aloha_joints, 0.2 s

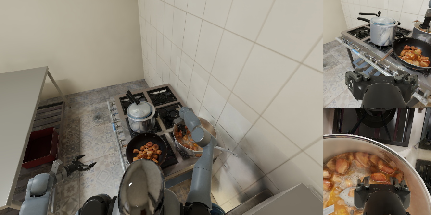R joints -139 -79 67 40 41 19 -66, 661 -193 71, 0 0 -100, 83 56 0, 62. L joints 130 -52 -110 -123 -51 34 52, 297 440 235, 74 -33 -59, -40 -92 0, 103. Camera -97 -58 1174, 70 4 -71, 8 -100 2
[2.276, -0.899, -1.915, -2.150, -0.896, 0.600, 0.903, 1.00, -2.431, -1.371, 1.175, 0.702, 0.714, 0.326, -1.153, 0.60]

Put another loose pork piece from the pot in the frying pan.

[2.276, -0.899, -1.915, -2.150, -0.896, 0.600, 0.903, 1.00, -2.437, -1.370, 1.173, 0.702, 0.711, 0.327, -1.146, 0.54]
